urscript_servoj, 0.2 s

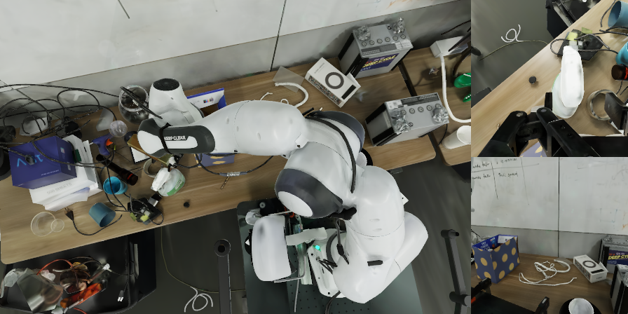R joints 36 37 19 -98 21 128 69, 322 581 315, -41 25 -88, 52 85 -1, 62. Camera 74 339 1309, 25 -1 -97, -7 -100 0
servoj([0.6332, 0.6542, 0.3267, -1.7080, 0.3682, 2.2369, 1.2077])
rq_move(77)

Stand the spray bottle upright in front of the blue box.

servoj([0.6194, 0.6752, 0.3392, -1.6887, 0.3803, 2.2312, 1.1953])
